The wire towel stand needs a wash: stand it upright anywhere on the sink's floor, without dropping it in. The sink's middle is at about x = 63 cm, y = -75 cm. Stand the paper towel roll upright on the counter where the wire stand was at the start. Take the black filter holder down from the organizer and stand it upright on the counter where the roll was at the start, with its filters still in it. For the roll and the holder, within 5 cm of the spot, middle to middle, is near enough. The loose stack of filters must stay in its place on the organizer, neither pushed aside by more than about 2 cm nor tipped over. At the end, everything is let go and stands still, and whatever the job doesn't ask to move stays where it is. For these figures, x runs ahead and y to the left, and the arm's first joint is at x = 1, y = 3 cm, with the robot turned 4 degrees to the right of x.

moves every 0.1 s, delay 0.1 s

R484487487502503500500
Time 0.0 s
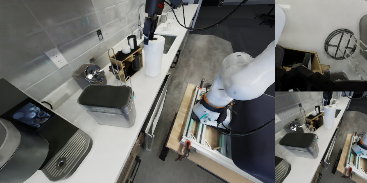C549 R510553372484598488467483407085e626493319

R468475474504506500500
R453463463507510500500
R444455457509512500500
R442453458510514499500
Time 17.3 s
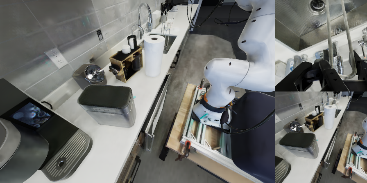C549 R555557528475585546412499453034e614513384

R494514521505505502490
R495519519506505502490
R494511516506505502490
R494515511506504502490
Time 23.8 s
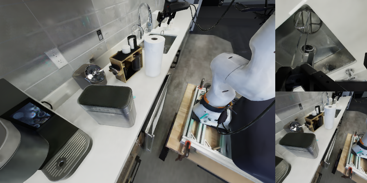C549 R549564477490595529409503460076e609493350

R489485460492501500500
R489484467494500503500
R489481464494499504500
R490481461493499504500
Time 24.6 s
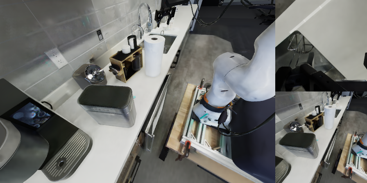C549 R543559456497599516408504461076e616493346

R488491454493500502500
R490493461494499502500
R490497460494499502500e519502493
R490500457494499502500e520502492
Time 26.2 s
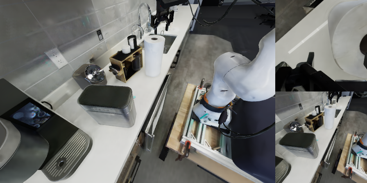C549 R536560424505600503408506460076e623493342

R495499483496500505500
R496498485496500506500
R496498488496500506500
R497498489496500506500
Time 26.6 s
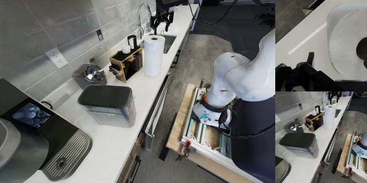C549 R535560423505600503408506461076e624493342

R496498489496499506500
R496498489496499506500
R496498489497500505500
R497498492498499504500
R497499495499499503500
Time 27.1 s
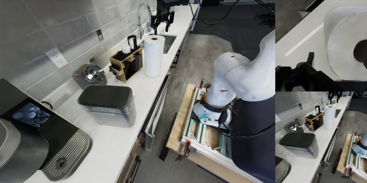C549 R535560421501600500408501460076e626494342

R497500498
R496500500
R496501502
R496501502
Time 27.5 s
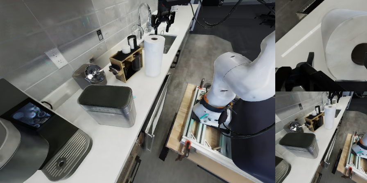C549 R535560420500600499409499460076e628494342

R497501503
R499501504
R500501504
R500501503
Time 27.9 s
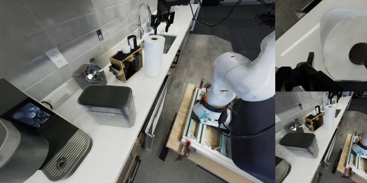C549 R534560420499600500409499459076e628494342

R501501503
R501501503
R502510506
R503519509
R503527508
R502531506
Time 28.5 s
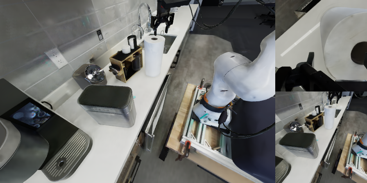C549 R534563421499600500408499460076e627494343

R502529503
R502525502
R503517502
R503510503
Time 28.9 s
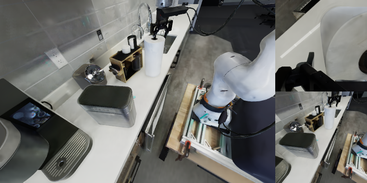C549 R534571421499600499408499461076e626494343

R504504503
R504501504
R504500504501499499460
R504500504501499499460
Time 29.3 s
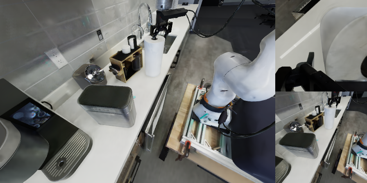C549 R534572421499600499408499461076e626494343

R504500504501499499460
R503500503501499499460
R503500503501499499460
R502501502501499499463
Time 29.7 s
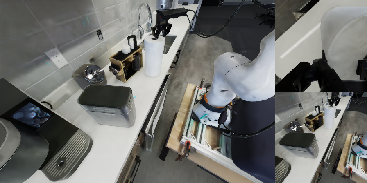C549 R534572422499600499408499461038e626494343

R502501501501499499463
R502501501501499499463
R502501501
R502501501
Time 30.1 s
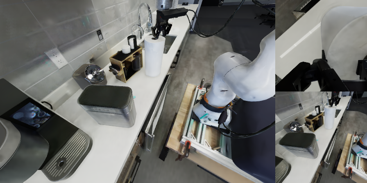C549 R535572422499600499408499460038e626494343

R502501501
R502501501
R502493500
R501485500
